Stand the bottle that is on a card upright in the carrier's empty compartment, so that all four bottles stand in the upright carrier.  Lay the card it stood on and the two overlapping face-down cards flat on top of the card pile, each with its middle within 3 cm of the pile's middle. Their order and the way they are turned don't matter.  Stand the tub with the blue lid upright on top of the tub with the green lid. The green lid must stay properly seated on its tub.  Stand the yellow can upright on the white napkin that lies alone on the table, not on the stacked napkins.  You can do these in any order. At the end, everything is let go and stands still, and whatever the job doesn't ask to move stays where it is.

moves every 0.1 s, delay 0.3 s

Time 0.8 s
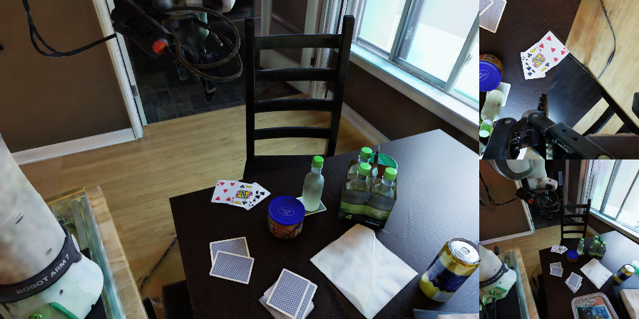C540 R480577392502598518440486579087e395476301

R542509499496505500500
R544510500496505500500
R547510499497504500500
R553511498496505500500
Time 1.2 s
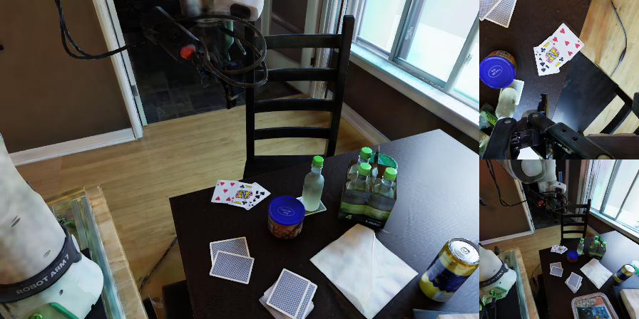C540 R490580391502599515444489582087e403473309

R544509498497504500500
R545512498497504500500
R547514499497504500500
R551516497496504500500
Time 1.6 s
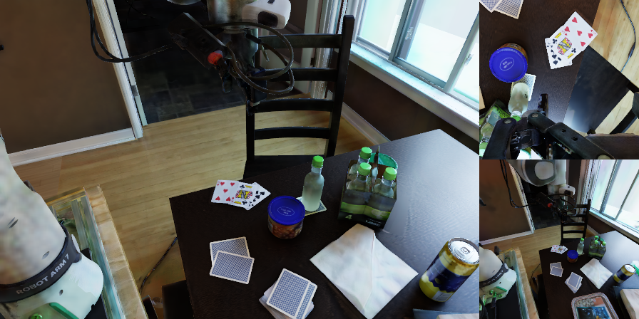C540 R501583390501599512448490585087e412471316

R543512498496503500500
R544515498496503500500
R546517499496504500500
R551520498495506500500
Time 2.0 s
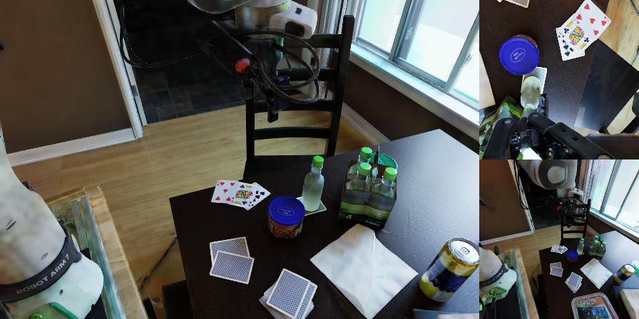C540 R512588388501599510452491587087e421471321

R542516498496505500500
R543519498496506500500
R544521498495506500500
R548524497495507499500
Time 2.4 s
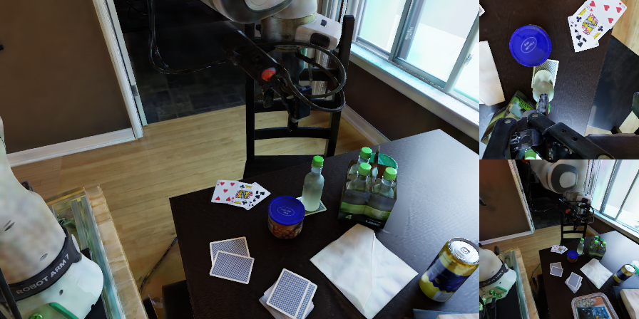C540 R523593387500600507456494589087e432473327

R540519498496506499500
R537521499496505499500
R533521499496504499500
R531520499497504499500
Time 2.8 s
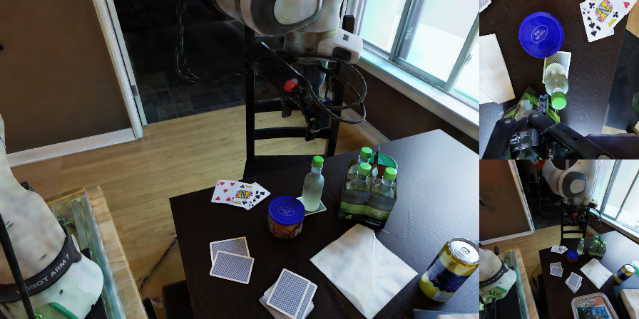C540 R532599386499600504460496591087e440476331

R528519499497504499500
R525515499497503499500
R520513500498502499500
R517511500
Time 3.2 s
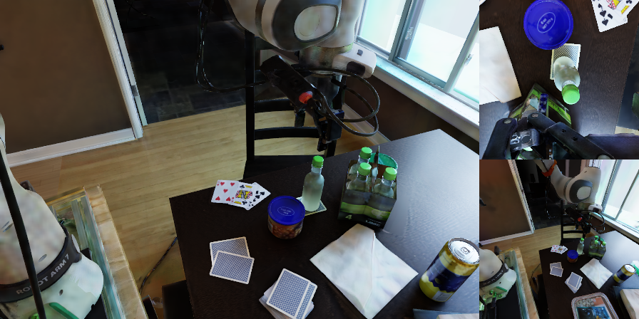C540 R539606385499600502463498593087e449480336

R514509500
R513509499
R512508499
R512508499
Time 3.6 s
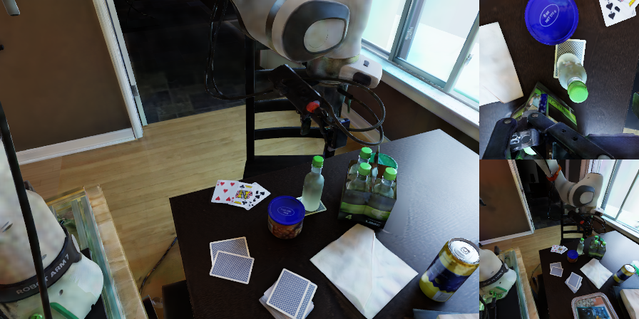C540 R541610385498600501464498593087e452482337

R511506499
R511504500
R510501500
R510499500
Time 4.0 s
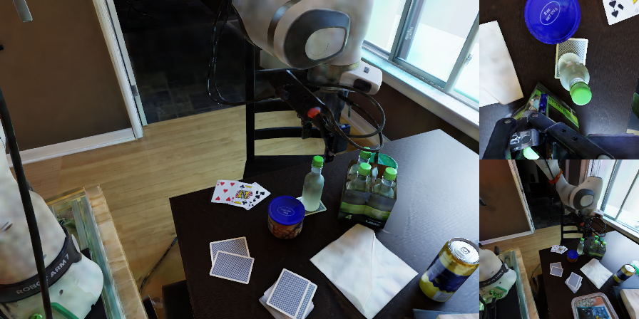C540 R542613385498600501464499593087e454483338

R509498499
R509498499
R508499499
R505500499
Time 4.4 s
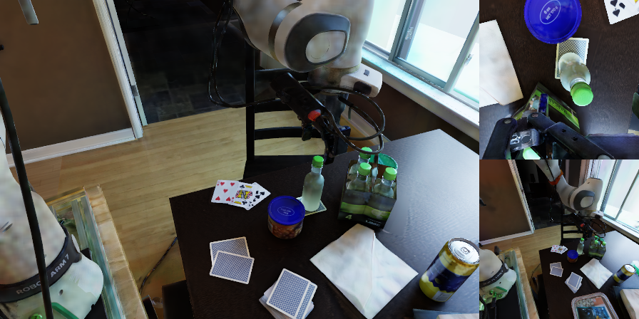C540 R543614385498600501464499593087e455484339

R503501500
hold
hold
hold
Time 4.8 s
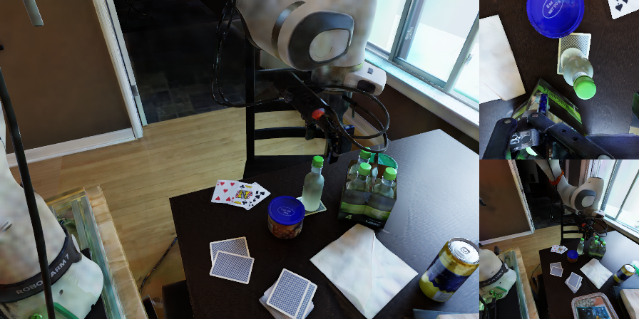C540 R545613385500600500465500594087e455484339

hold
hold
R499505500500500500469
R499510501500500500469
R499514501500500500473
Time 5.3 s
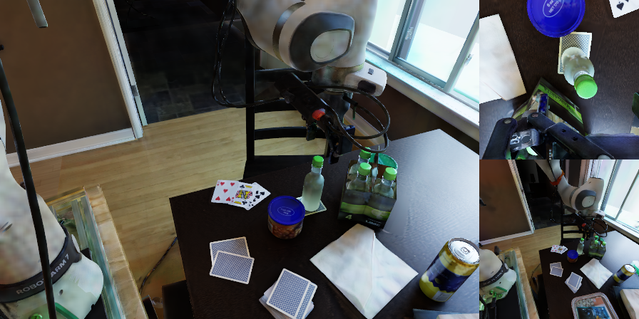C540 R545613385500600500465500594087e456484339

R498516501500500500483
R498515501500500500493
R498511501
R498509501
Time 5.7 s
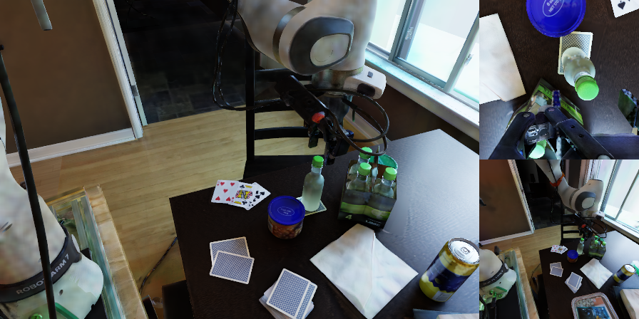C540 R545616385500600500465500594056e457485340

R498508501
R498507501
R497506501
R497506501
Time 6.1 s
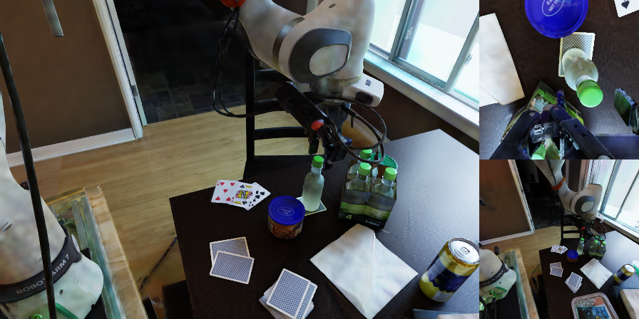C540 R545619385500600500465500594056e459486341

R497504501
R497503501
R497502501
R497501501
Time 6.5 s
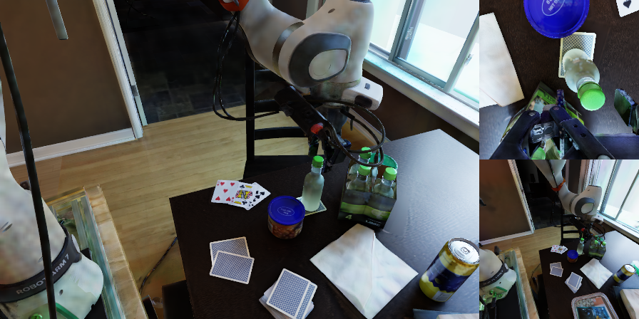C540 R545621385500600500465500594056e459487341

R497501501
R497501501
R497500500500500500460
R497500500500500500460
R498500500500500500460
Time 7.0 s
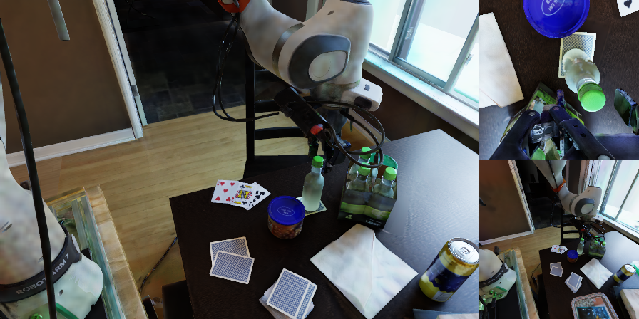C540 R546621385500600500465500594056e460487341

R498500500500500500465
R499499499500500500475
R499499499500500500483
R499499499500500500483
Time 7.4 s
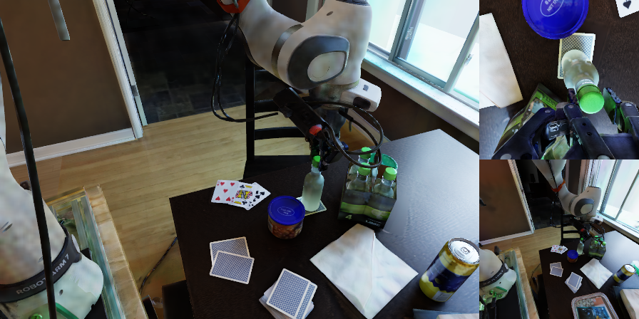C540 R545622385500600500465500594029e459487341

R499499499500500500483
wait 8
R500488500
R500476500
R500457500500501500490
R500440500
R502425500500502501490
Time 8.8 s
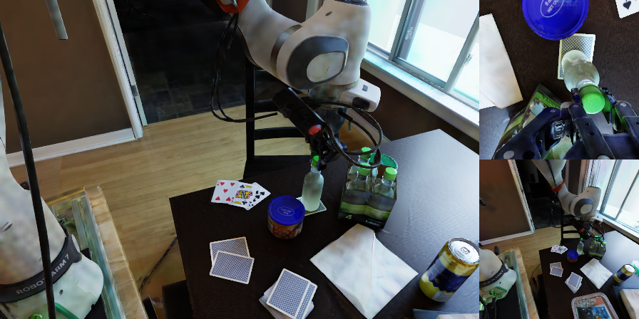C540 R545621385500600500465500594026e459487341

R505417500500503501490
R512415501500505500490
R519417502499508500490
R533426505499512501490
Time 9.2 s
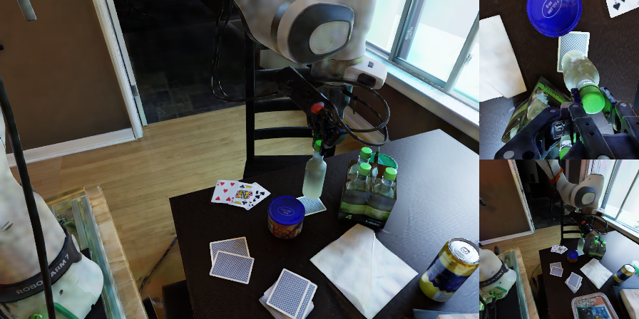C540 R545607385500600500466500594026e453482338

R546435507499515501490
R560446507499518501490
R569455508499519501490
R571473509499519502490
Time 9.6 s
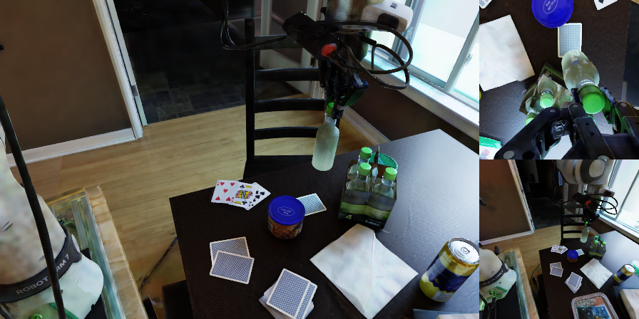C540 R550581385501600501477499597026e448479334

R570487510499517503490
R567497510500516503490
R551501510501511503490
R545508510501510503490
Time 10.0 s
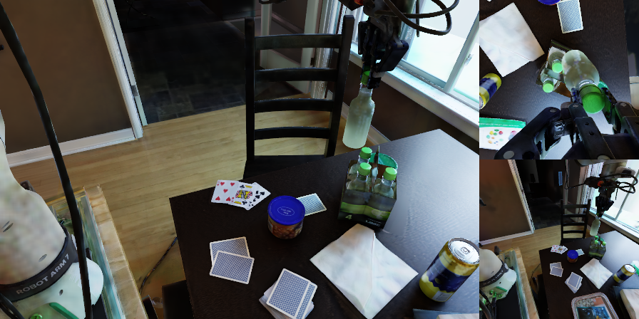C540 R566569384502600500495501600026e455484337

R539511509501509503490
R536512508502508502490
R533511507502507502490
R527509506502506502490
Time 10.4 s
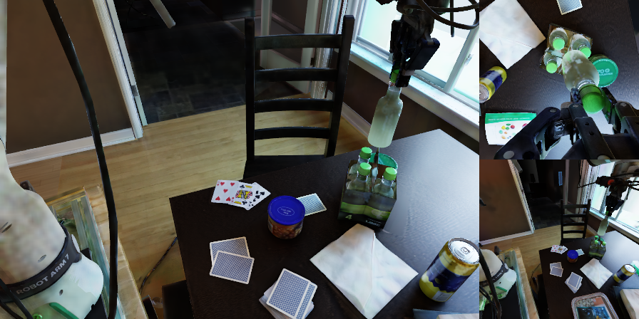C540 R577570385502600498506502600026e464491341

R520509506502504502490
R515508506502502502490
R511509505502501502490
R510508505503501502490
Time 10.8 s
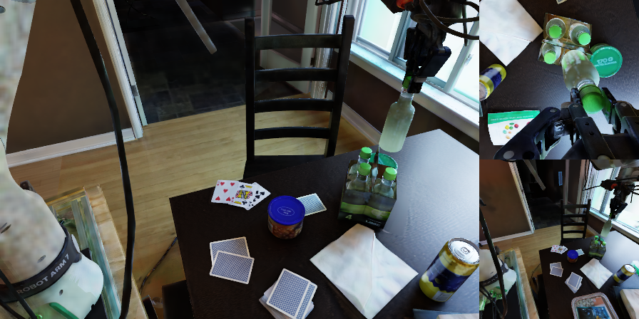C540 R584574385502600498513502599026e471497344

R509509504503501502490
R510509504503501502490
R510507504503500501490
R510505505
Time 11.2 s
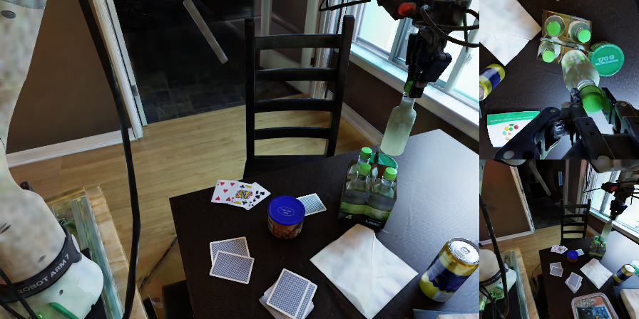C540 R585577386501600497514502599026e473500345

R510502505503500501490
R510501505503500500490
R510500505503500500490
R509500504
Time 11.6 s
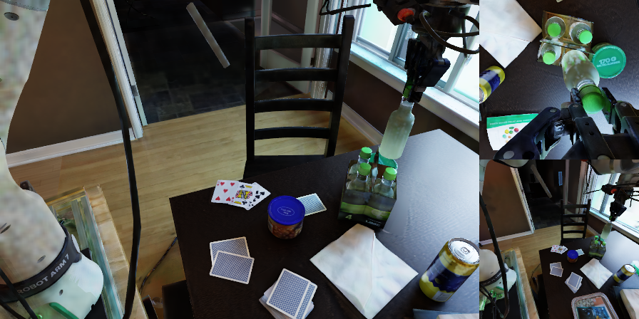C540 R585579386500600497514503599026e473501345

R508499504
R505498503
R501497502
R498497501
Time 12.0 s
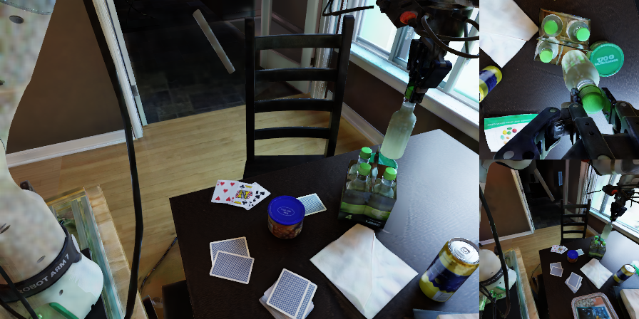C540 R587579386500600499515501599026e474502345

R497498500
R497499499
R497500499
R498500499
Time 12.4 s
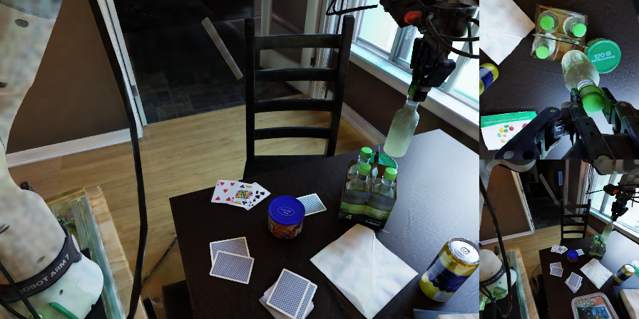C540 R589579387501600500515500599026e476503345

R498500499
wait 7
R500509499
R501518498500500502490
R501531499
R503541500
R504549501
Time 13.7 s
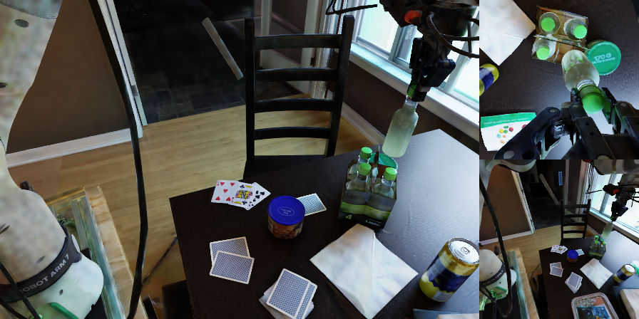C540 R588580387499600500514500599026e476504345

R504553503
R504540503
R503539503
R504540503
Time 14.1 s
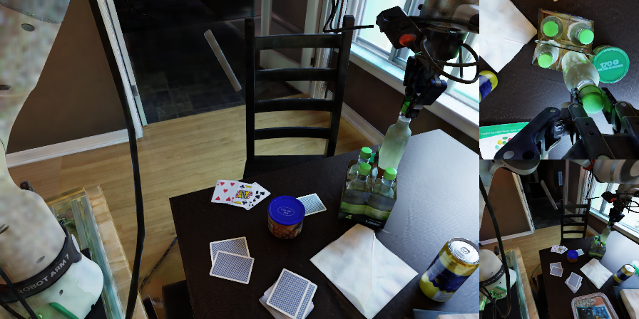C540 R587592386497600499514501599026e477506346

R504531503
R504534503
R504533503
R504533503
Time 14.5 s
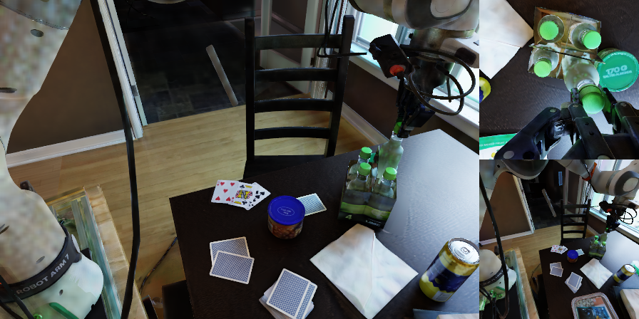C540 R587603386497600499514501599026e479508346

R504525503
R504522503
R504519503
R504517503
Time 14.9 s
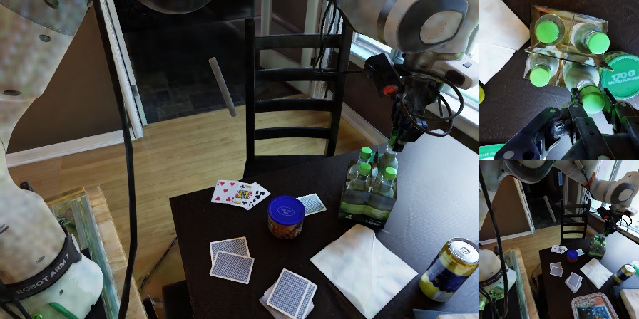C540 R587611386497600499514501599026e480511347

R504517503
R504515503
R504514503
R504514503
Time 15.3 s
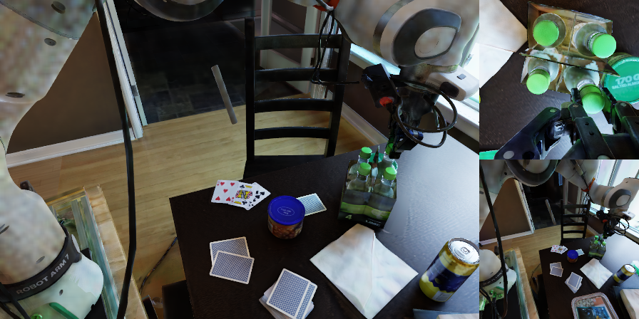C540 R587616386497600499514501599026e481512348

R504511503
R504510503
R504509503
R504508502
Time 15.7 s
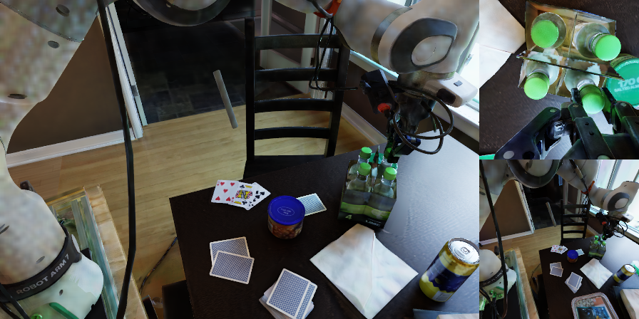C540 R587619386497600499514501599026e482514348

R504507502
R504506502
R504506502
R504505502
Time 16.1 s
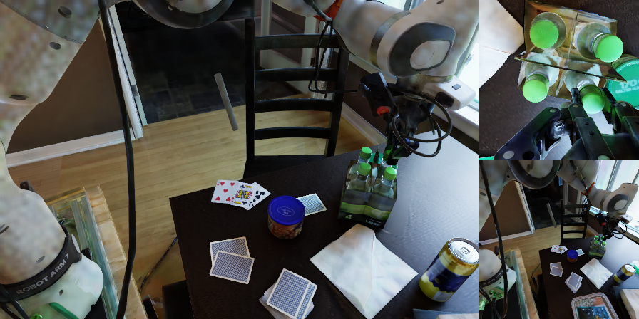C540 R587620386497600499514501599026e482514348

R504505502
R503503501
R502501501
hold
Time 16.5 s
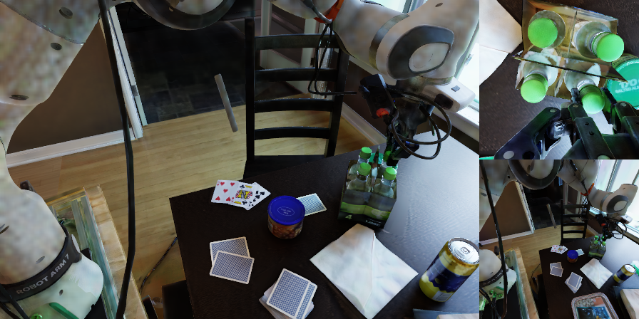C540 R587621386498600500514501599026e482515348

hold
hold
R501500501500500499514
R501500501500500499511
R500500500500500500511
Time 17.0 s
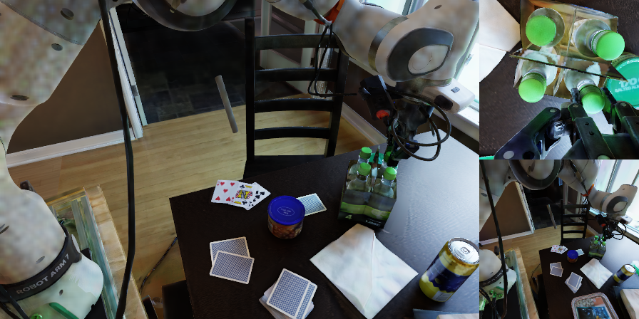C540 R588622387498600500514500599026e482515348

hold
R498501500
R498501500
R498501499
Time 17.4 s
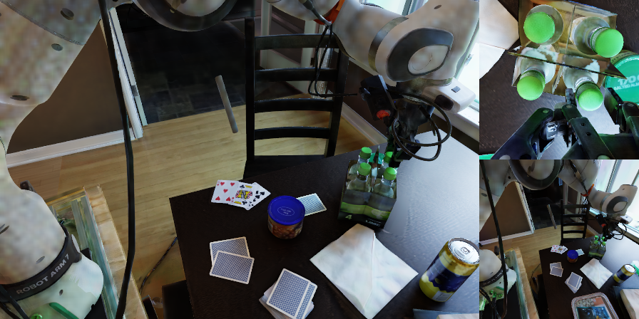C540 R589621387499600500514500599037e482515348

R498501499
R498501499
R498501499
R498501500
R499489498
R499477497
R503461485500499500500
R506448472500497500500
R508450460500496500540
R509458453500496500540
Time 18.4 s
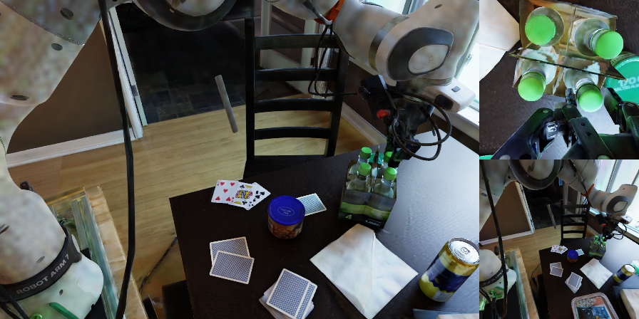C540 R588620387499600500514500599037e482514348

R508469450500496500540
R503482463499497500538
R501489463499498500529
R500492462499497500519
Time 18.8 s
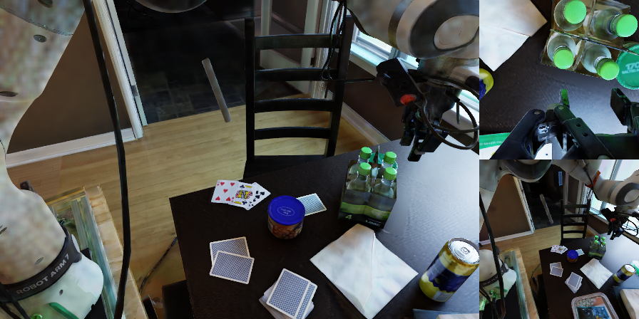C540 R592608376499600500510500600054e481509344

R500492455500497500510
R500492463
R500494460500498499500
R501497460
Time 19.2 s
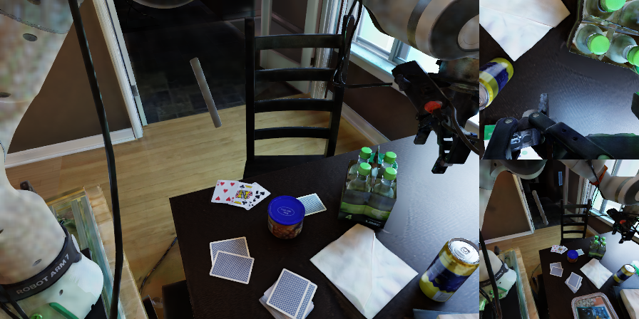C540 R594605364499600500506500600087e481507339

R502499456500497499500
R502499465
R503502464
R504505463501498498500
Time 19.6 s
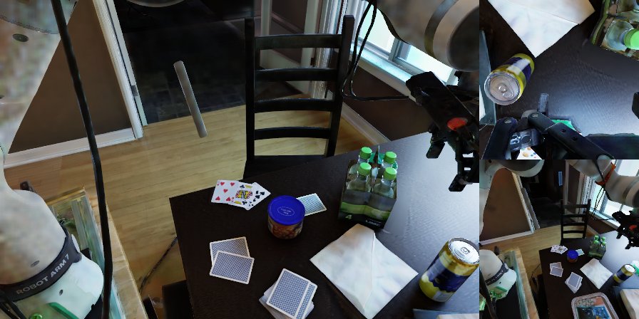C540 R595605353498600499505501600087e481506336

R505507458501498498500
R505506466
R506510469
R506513474500499497500
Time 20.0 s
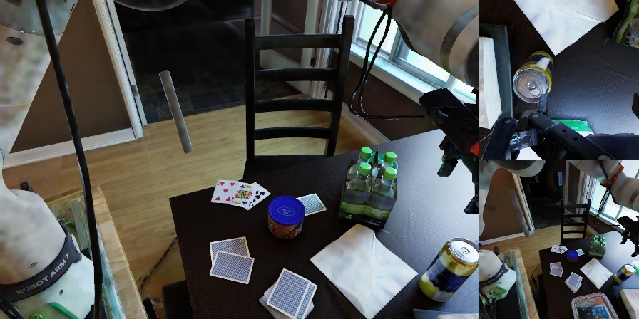C540 R595607342498600500502501600087e482506332

R507516477500498497500
R507517479
R507514482
R506512487
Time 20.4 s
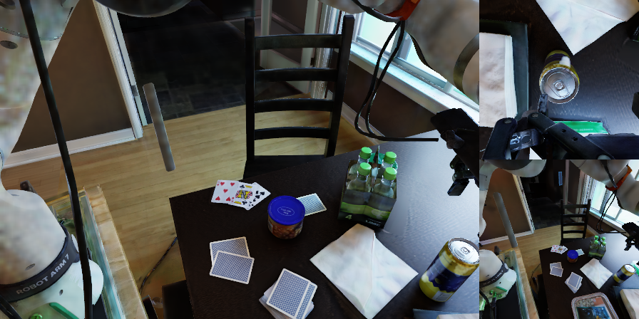C540 R596610332498600500501500600087e483507328

R506511491
R506510494
R506510495
R505510495
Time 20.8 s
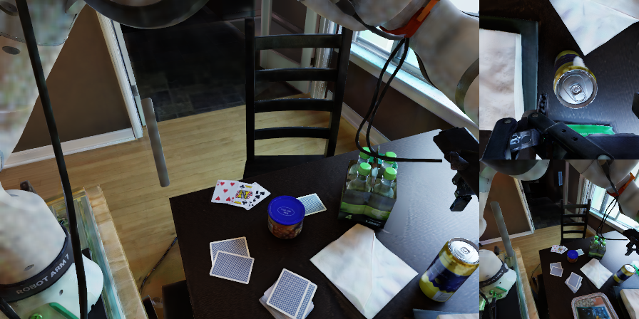C540 R596614328498600500500500600087e484508327

R505510495
R505508495
R505506496
R506503496
